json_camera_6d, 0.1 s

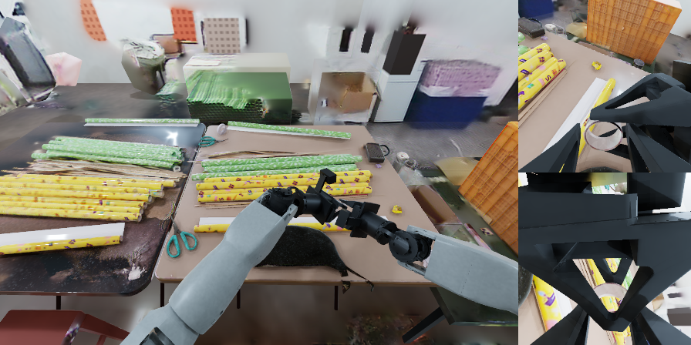R 248 103 701, -44 -30 84, 30 -94 -18, 35. L 235 97 694, 88 9 47, 39 43 -81, 44. Base. Camera 694, -1 -76 -65
{"right": {"position": [0.248, 0.103, 0.701], "rotation": [-0.845, -0.173, -0.506, 0.299, -0.938, -0.178], "gripper": 0.035}, "left": {"position": [0.235, 0.097, 0.694], "rotation": [0.277, -0.897, -0.344, 0.394, 0.433, -0.811], "gripper": 0.044}, "base": [0.000, 0.000, 0.000]}

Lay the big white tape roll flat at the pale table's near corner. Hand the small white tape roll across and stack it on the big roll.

{"right": {"position": [0.248, 0.103, 0.701], "rotation": [-0.844, -0.173, -0.507, 0.300, -0.937, -0.179], "gripper": 0.029}, "left": {"position": [0.229, 0.097, 0.689], "rotation": [0.283, -0.895, -0.345, 0.391, 0.436, -0.811], "gripper": 0.044}, "base": [0.000, 0.000, 0.001]}
